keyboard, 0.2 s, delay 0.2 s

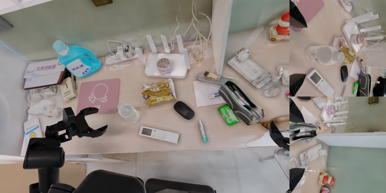R 258 718 186, -28 27 92, 96 -1 29, 94. L -430 782 246, 64 63 43, 57 -1 -82, 94. Camera 939, -27 89 37, 96 29 0

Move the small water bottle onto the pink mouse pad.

L> d1 w1
